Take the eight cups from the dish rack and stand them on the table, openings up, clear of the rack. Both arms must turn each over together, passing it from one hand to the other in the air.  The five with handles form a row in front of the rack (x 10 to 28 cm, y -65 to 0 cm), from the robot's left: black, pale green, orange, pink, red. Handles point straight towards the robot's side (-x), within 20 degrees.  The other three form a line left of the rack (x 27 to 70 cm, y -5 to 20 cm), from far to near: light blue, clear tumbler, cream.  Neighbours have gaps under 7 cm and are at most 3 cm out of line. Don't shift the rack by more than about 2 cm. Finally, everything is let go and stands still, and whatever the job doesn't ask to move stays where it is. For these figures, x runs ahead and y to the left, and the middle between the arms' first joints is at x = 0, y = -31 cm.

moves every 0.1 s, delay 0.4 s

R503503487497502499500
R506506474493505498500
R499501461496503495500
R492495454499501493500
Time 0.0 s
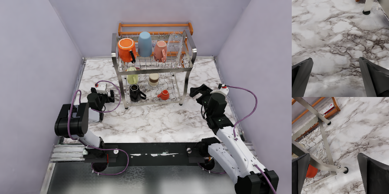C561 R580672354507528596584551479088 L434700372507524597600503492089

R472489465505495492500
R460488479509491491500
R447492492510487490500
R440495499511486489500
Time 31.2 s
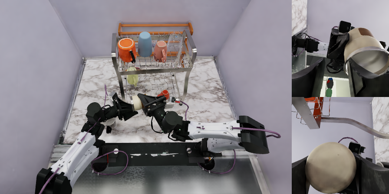C561 R496645327453496588498600504067 L489657320591506542494403525043

L500483503508498499500
L500484503508499499500
L500489502506499499500
L500494501504500500500
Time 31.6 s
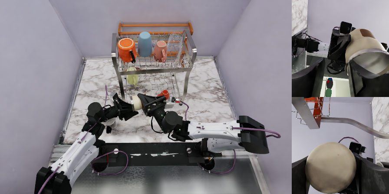C561 R496645327453496588499600504067 L489657320590506542494404526043

L500497500
hold
hold
hold
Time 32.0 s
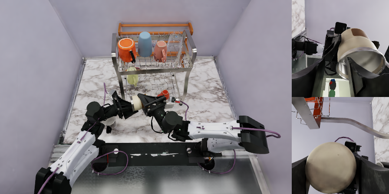C561 R496645327453496588499600504067 L489654321590502544493402519043

hold
L500501499499500500464
L500501499499500500464
L500501500499500500475
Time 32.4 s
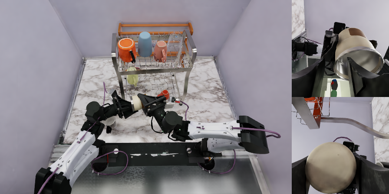C561 R496645327453496588499600504067 L489653321590502544493402518043

L500502500
hold
hold
hold
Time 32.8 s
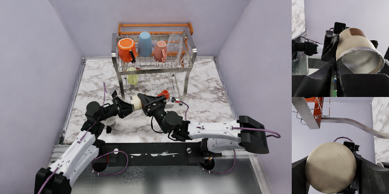C561 R496645328453496588499600504067 L489653321590502544494402518006

L500502500
L500502500
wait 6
R501507501499500497521 L501497498501501499494
R501514501499500494521 L501492497503502498494
R502517501498501493520 L501492497503502498495
R504519500498502493500 L501492498503501498495
R508519494499502493500 L500491498503501499495
R513518489499503493500 L500491498
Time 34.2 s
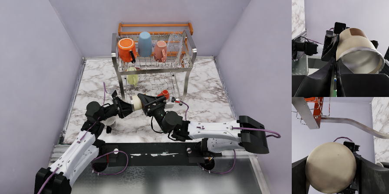C561 R496645328453496588499600504085 L490653321590503544494402519006

R520519478501503492500 L498495499501501502495
R526517470502502491500 L496498499500501505495
R526524474505501486500 L489501501498499510495
R524531482507501482500 L481502504497497515495
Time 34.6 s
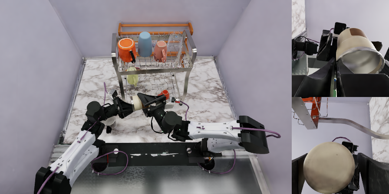C561 R496647327453498588502600503087 L490654321590503543494402520006

R516538496508501477500 L474504506497495519495
R510537503509500475500 L472508504496496521495
R503525510510500477500 L470515502494496523495
R498520516511500478500 L469519500493497525495
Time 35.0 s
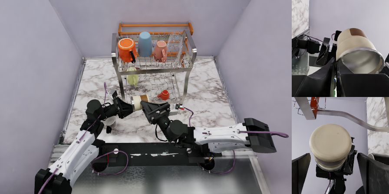C561 R502650317451498587508599507087 L488654322589511544500403524006

R495522522511500475500 L466520499492497526495
R492524525512499473500 L463521498491498527495
R490522529513498472500 L457522498490498530495
R487519532514497472500 L452522498489498532495
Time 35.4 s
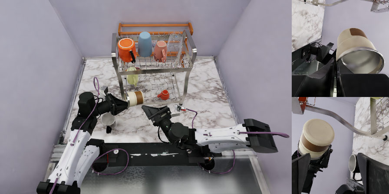C561 R504657319453500588527595514087 L478654326580529553517405527006

R486520537514497470500 L445523500488499534495
R485520540515497469500 L441524501487499535495
R485520544515497468500 L436525504485499536495
R485521546515497467500 L434524507485500536495
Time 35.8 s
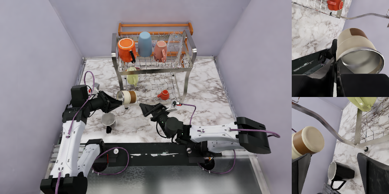C561 R502665329455504589551583522087 L466657330565554553539416538006

R485521547515497467500 L434525515486500536495
R485521549515496466500 L433526521487500536495
R484521551514496466500 L435529526488500536495
R484522554514495465500 L436530530488499535495
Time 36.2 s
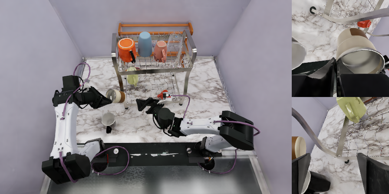C561 R499673343456508590573561531087 L447663335540579546561439551006

R483518558513496468500 L443541527487499532495
R482518561512496469500 L449549525487499529495
R482514559510497475500 L466551517491500520495
R483511555507497480500 L479550509494501513495
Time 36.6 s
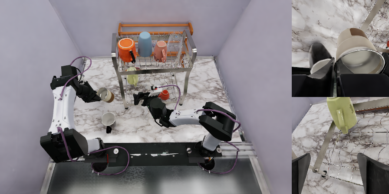C561 R494680359458510590587531537087 L430672343511594533576470558006

R488508539505498488500 L490537498496501506495
R492504526503499494500 L497525493496502502495
R497505512501499497500 L499512495
R499505506 L500507495
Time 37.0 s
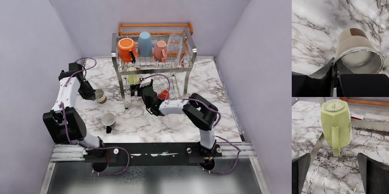C561 R488683378459509591591507540087 L418687349491597521579494562006

R501505504 L500507494
R502505503 L500507493497501500495
R502506503 L501507493497501500495
R502505503 L501506493497501500495
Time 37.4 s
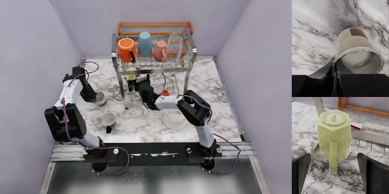C561 R485682384459508591591503541087 L418692349489597521579496561006

R502505503 L500505493497501500495
R502504502 L500503495
R501502501 L500501497
R500501500 L500501498
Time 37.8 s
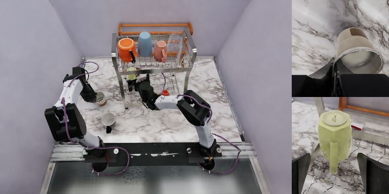C561 R485683384459508591591502541087 L418693349489597520579496561006

L500501498
L500501498
hold
hold
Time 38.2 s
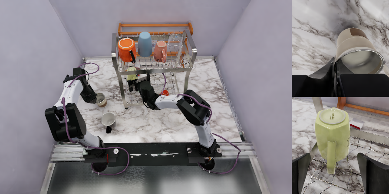C561 R486684385459509591591501542087 L418693348490598519580497560006

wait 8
R497500507499502499500
R495501514498503498500 L499501500499500500495
R492501520498505498500 L498503500498500499495
R493503522498506498500 L497505500
R494505524498506498500 L497505501497500499495
